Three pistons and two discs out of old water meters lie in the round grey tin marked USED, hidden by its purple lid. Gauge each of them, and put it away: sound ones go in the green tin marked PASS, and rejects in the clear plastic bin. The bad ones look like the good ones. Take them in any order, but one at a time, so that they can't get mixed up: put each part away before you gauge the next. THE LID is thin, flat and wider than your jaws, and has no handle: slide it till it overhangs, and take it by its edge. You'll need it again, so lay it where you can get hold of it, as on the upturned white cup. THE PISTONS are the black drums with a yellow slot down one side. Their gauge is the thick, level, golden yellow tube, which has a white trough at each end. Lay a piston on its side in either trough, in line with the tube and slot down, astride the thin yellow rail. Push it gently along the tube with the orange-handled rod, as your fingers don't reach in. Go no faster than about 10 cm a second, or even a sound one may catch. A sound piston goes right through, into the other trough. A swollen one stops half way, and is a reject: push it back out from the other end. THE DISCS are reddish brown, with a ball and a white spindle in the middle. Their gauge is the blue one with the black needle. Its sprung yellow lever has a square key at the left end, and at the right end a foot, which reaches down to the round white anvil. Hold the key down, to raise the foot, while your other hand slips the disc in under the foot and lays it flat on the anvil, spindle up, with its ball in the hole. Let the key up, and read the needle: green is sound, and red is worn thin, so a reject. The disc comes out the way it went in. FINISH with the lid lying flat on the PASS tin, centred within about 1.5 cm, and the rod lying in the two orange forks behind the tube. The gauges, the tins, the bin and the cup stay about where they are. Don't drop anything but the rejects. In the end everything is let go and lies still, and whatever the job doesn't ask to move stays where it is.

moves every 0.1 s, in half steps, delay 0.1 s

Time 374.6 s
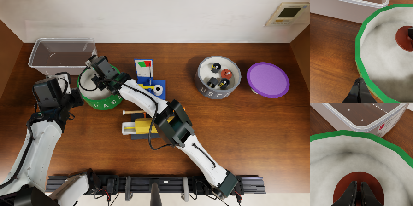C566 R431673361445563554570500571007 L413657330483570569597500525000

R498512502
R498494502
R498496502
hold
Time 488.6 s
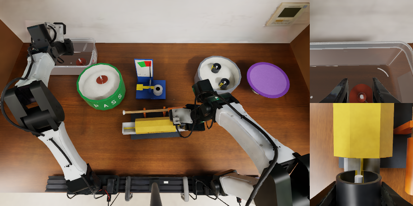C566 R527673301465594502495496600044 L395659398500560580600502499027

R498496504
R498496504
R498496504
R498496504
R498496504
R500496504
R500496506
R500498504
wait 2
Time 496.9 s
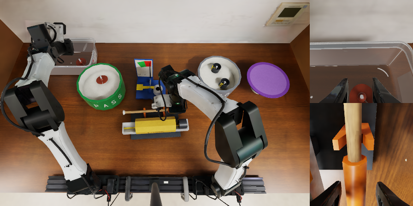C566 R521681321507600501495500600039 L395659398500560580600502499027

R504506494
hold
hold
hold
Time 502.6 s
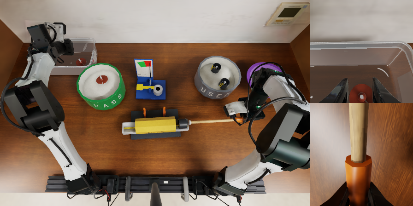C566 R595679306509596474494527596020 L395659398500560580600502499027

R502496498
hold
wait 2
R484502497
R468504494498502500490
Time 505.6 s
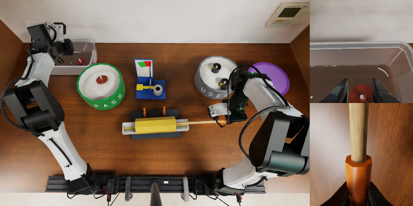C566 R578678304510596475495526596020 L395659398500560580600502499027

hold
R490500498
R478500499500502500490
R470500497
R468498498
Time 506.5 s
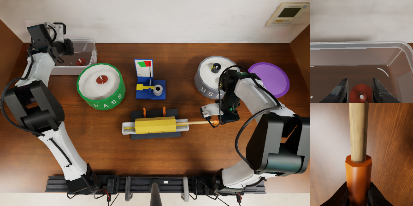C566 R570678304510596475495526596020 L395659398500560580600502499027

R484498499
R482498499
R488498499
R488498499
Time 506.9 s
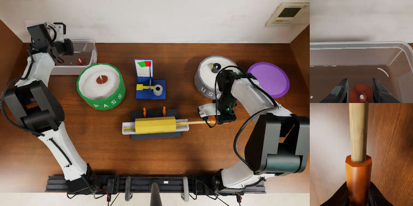C566 R568678304510596475495526596020 L395659398500560580600502499027

R486498499500498500490
R482498499
R486498499
R492498498
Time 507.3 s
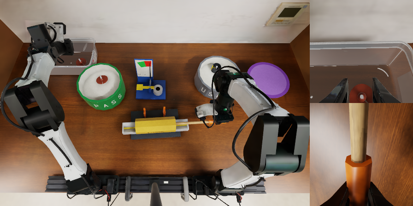C566 R565678304510596475494526596020 L395659398500560580600502499027

hold
hold
hold
R490498498
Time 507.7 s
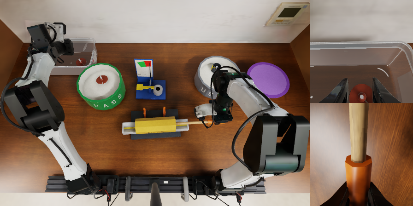C566 R564678304510596475494526596020 L395659398500560580600502499027

R480498499500502500490
R474500497
R472500499
R474500499
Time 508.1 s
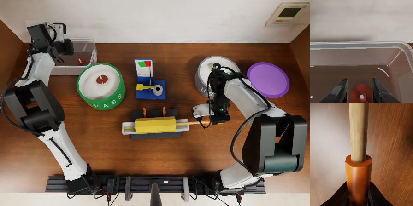C566 R561678304510596474494526596020 L395659398500560580600502499027

R472500499502504500490
R468500500
R462500500
R458500500
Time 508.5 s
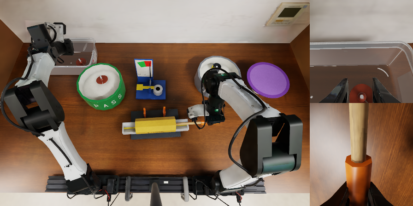C566 R557678303510596475494526596020 L395659398500560580600502499027

R458500500
R456500502
R456500502
R454500506
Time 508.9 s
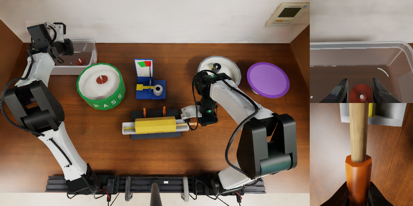C566 R549678302510596475494526596020 L395659398500560580600502499027

R454500508
R469500511
R471502515
R473502515
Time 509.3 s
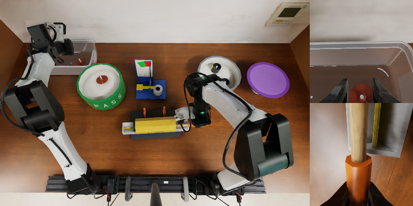C566 R543678301510596475494526597020 L395659398500560580600502499027

R469502515
R475504515
R479506515
R479506515
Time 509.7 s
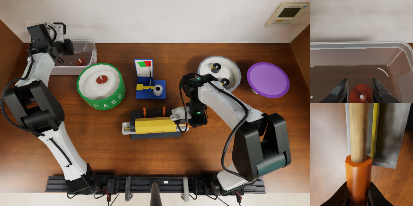C566 R540677301510596476495525597020 L395659398500560580600502499027

R477506513498500502490
R477506513
R481504515498498502490
R485504515
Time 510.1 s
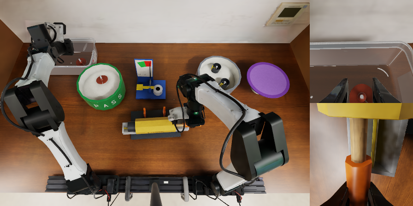C566 R537677300510596475495525597020 L395659398500560580600502499027

R489506517
R491506514
R493506516
R493506516
R493506516
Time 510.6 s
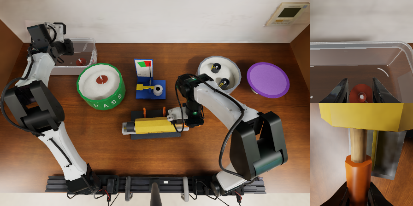C566 R536677300510596475494526596020 L395659398500560580600502499027

R495504512
R496502506
R498500504
hold
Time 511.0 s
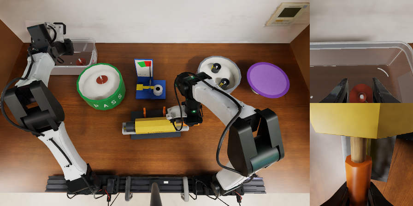C566 R536678302510596474494526596020 L395659398500560580600502499027

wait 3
R526500501500496500490
R552500502500492502490
R576500502500492502490
R592502500500494500490
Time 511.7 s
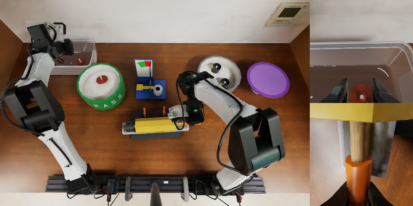C566 R537678303509596474493526596020 L395659398500560580600502499027

R588498496502492498490
R582494496504492498490
R574494497504492498490 L500494498500502504500
R570494495504492496490 L498490498500506508500
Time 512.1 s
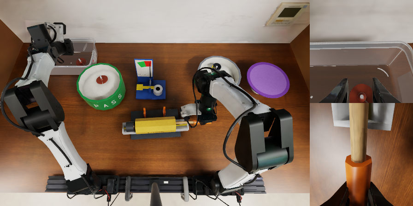C566 R549679304507596472494528596020 L395659398500560580600502499027

R568496493504490496490 L507484484499516512538
R568494493504490496490 L517476469495524516538
R572494493504490498490 L532468448493536518518
R574494493502490498490 L543454434495546520500
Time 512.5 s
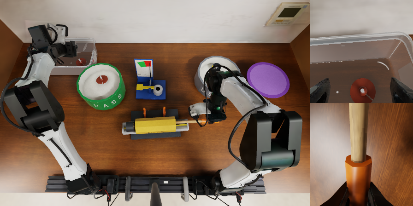C566 R559679305506596473494527596020 L396661395501564577600507493064

R584494492502490496490 L549444428499552520500
R590494494502490496490 L553446427501556518500
R596494497504490494490 L557458425499558516500
R598494501504490494490 L559466425499558514500
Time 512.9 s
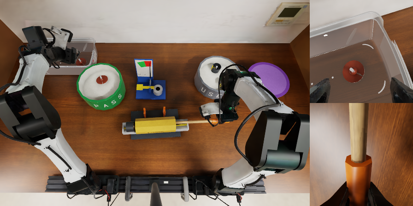C566 R571679305506596473494527596020 L402657384512570570594513470064

R598492505504490494490 L559470425501558514500
R598492507502492494490 L559468425503558514500
R592492508502498492490 L558468423505560512500
R586490506502504490490 L558468423506560510500
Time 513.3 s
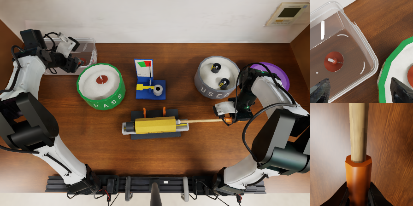C566 R585678306506597476494525597020 L410656371525576560582516445064

R543480520504502492490 L558470423506560508500
R502474532506500494490 L558472423508558508500
R468472538506498498490 L559474425508558506500
R450476542508500498490 L560476423508558504500
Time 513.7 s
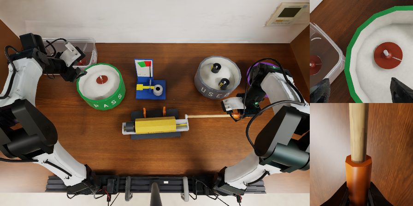C566 R591675310508597479497521598020 L417655360536579550566516427064

R442482543508504500490 L563476425510558504500
R438486541508506502490 L563478425510558502500
R434488535508506502490 L563478425512556499500
R429488531508508502490 L567480425512558497500
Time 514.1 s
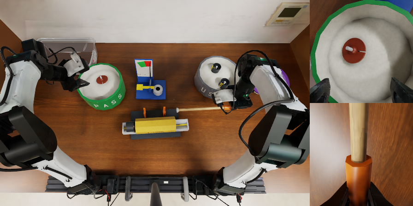C566 R580671319509598485494515599020 L424655345546581536542515411064

R429490523508510502490 L570482423510552496500
R433494519508512502490 L573484425508548492500
R450498510506512500490 L561484439506536492500
R446498509508512500490 L559484439504526490500
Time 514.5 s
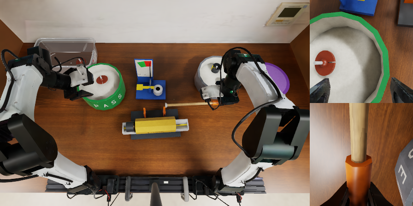C566 R568670323508599489495512599020 L432654333553582523521515403064

R440500507510510500490 L563488433502518490500
R428502503512508501490 L568488421497516488500
R448502496508508502490 L555484443500512490500
R447504484508506502490 L555488445502508490500
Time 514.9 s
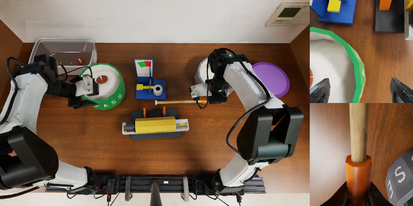C566 R559670325507599493496507600020 L438655324555582518513513402064

R439506483510506502490 L559496439504504490500
R433504479512502501490 L563496435504504490500
R431504475514504501490 L563494437502500490500
R435504473514506501490 L565500437500498490500
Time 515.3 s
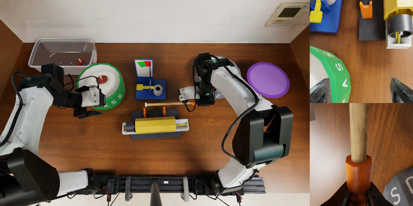C566 R546673324507600497494503600020 L446655313556581516509513401064

R435504473512506501490 L569506433495496488500
R437504477512506501490 L569508431493494488500
R443502481508508500490 L569518433491494488500
R449500484506508500490 L567524435490494490500
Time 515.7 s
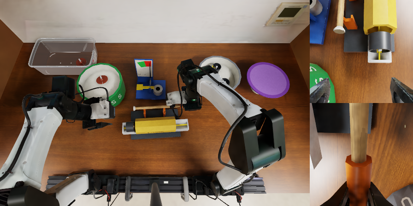C566 R535675322505600502493498600020 L454656304557581516508514401064

R453506488504506498490 L566538447492498492500
R456512494 L562548461494500496500
R466522500500504496490 L547554488494500498500
R478524505 L530552509492498498500
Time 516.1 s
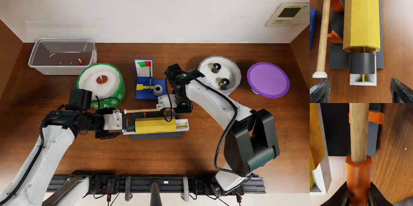C566 R524677319505600503493498600020 L466663296559579516506516401064

R490520508502504496490 L519544515492498498500
R496516508502502496490 L514548503484500499500
R498514508500502496490 L514544495482502501500
R500516506 L512542493480502501500
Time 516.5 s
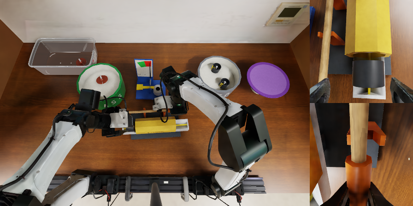C566 R522680319506600501493499600020 L468668300558580516507515401064

R502514504500502496490 L510534494484502499500
R502508504 L510528496486502499500
R502506502 L510522494488502499500
R502504502 L512520493488502499500
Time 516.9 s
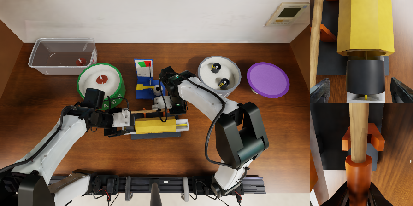C566 R521682319507600500494501600020 L469674299557582509507506400064

R502502502 L512518495488502499500
R502504502 L512518497488502499500
R502504502 L510510500492502498500
R504502502 L510502502
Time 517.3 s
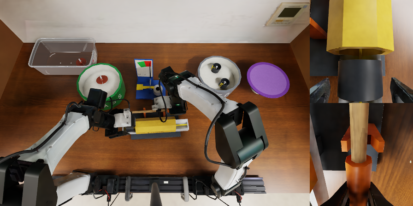C566 R521682319507600500494501600020 L469678298556583504506501400064

R504500502 L510496504
L510496504
L510496504
L510496504
L508494506
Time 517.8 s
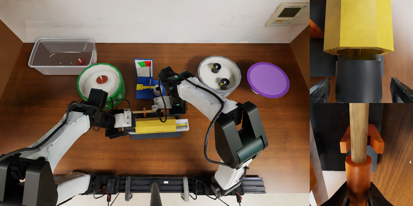C566 R521682319508600500494500600020 L469678298556583503506499400064

L506496504
L506496502
L504498500
L504498500
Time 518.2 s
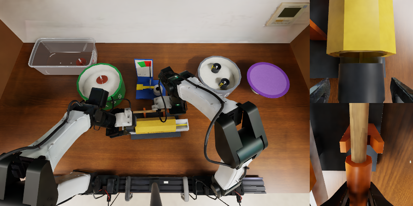C566 R521682319508600500494500600020 L470678298556583502506499400064

L504498500
hold
hold
hold
hold
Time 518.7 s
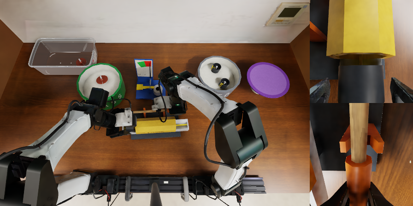C566 R521682319508600500494500600020 L470678298557582502505499400064

hold
R502500500500500500519 L500500500500500500469
R502502500500500500519 L500500500500500500469
R502496500500500500513 L500500500500500500485
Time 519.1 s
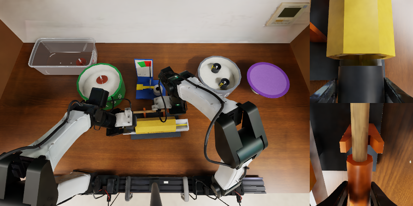C566 R521682319508600500494500600024 L470678298557582502505499400049

R500492500 L498500502500500500491
R500472502508500504500 L498498502502500500491
R500454508514500507500 L498496502504500500491
R515442519517506511500 L498484502510500500490
R525434531517510513500 L498472502516500497490
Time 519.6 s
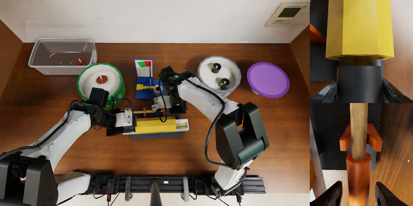C566 R521681320507600501494499600037 L471678298557582502505499400043

R542440544515516517500 L498454502524500497490
R549444554513520519500 L498442504532500497490
R549444558513520523500 L496436506536502496490
R545442560515518523500 L496442502534502496490
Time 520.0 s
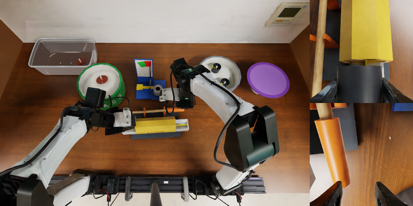C566 R529675327502600507507493600037 L471670300559580512505512401043

R543448560515518525522 L491460522524502499490
R543456562515518525522 L486476545518502499490
R543464564513518525511 L481484567510502500490
R543474566511518526500 L478484579506502500490
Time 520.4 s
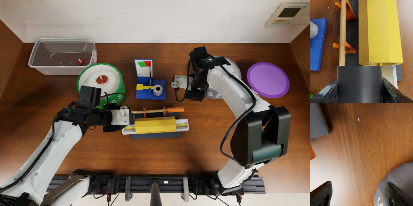C566 R539670336494599514522488597058 L470664305560577522505524403043

R543486566511518524500 L476482579506502500490
R545496564509518524500 L474480575
R545498562509518524500 L471476571
R545496566509520526500 L469474574504504500490
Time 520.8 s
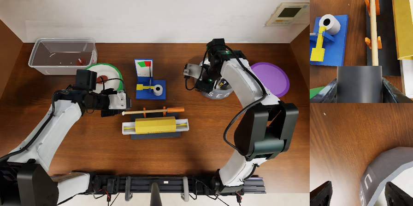C566 R547668345488597519534486593058 L468661318560576524505526404043

R545498566509522526500 L467472574
R545498568511522526500 L467472570502504502490
R547498566511522526500 L465472568498506502490
R547498566511524528500 L463474568494506502490
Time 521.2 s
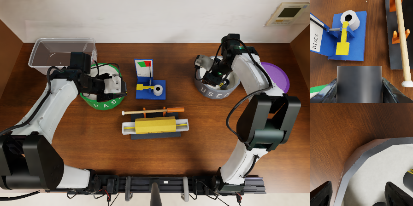C566 R558670357481594527549485586058 L463656332560577523504526403043

R547496568511524528500 L457480568494506502490
R547496568511524528500 L453484566494506502490
R547492568511524528500 L450498552490506502490
R547490568511524528500 L448512542488506503490
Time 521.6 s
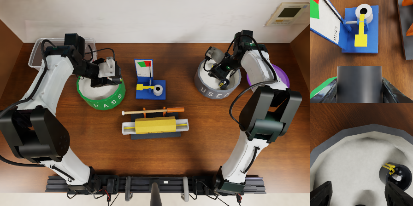C566 R568671368475590535562487578058 L457652344559579518502520402043

R547492564511522526500 L449538522486504503490
R543498556509518524500 L448558508486504503490
R524512539503510520500 L457572490484504503490
R505524524499504516500 L465576484486504503490
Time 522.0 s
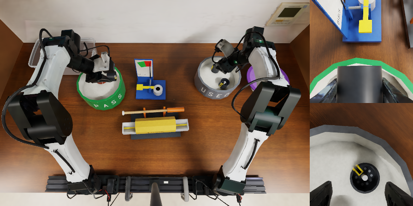C566 R576671376472587542571489570058 L451656349559580512501514401043

R492520510499500512500 L475558481490504504490
R490508502498498510500 L479560477488502505490
R492496502500498508500 L479562477488502505490
R494494504502498506500 L477566475486500505490
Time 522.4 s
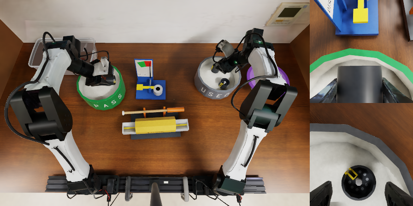C566 R577675379470586541573493568058 L448664348559580508499510401043

R494496504 L479554477488500505490
R494496502 L481546479488500505490
R496496502 L485542483488500505490
L485546483488500505490
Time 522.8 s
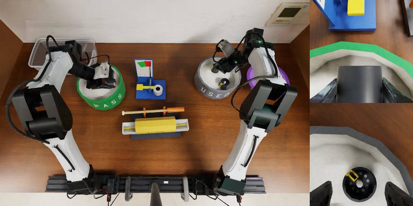C566 R577675379468585542573494568058 L447669347559581506499508400043

L485546483486500503490
L485544481486500503490
L485542483486500503490
L485538483488500503490
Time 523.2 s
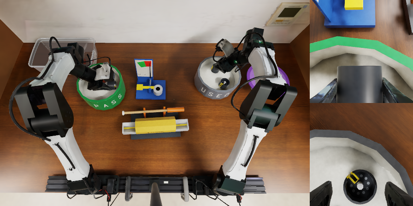C566 R576674379467585542572494569058 L447673347559581503499505400043

L485534483490500502490
L485526485490500502490
L485522485492500502490
L485522485492500502490
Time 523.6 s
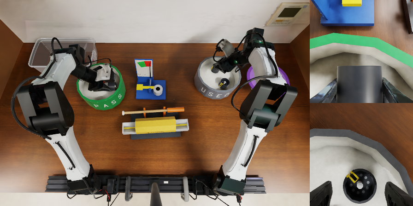C566 R577674379467585542573494569058 L447675347559581501499503400043

L485518487494500504490
L485518485494500504490
L487518487494500502490
L493514486494500502490
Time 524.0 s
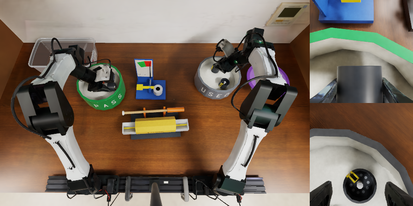C566 R577674379467585542573494569058 L446676346558581501499502400043

L498510492
L500504496
hold
hold
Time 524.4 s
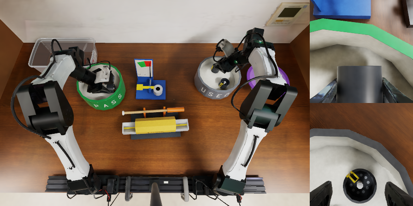C566 R577674379467585542573494569058 L445678345557582500499500400043

hold
R500514502496502500500 L502500500500500498520
R500528502 L502500500500500498520
R502538502494502502500 L500496500502500500513
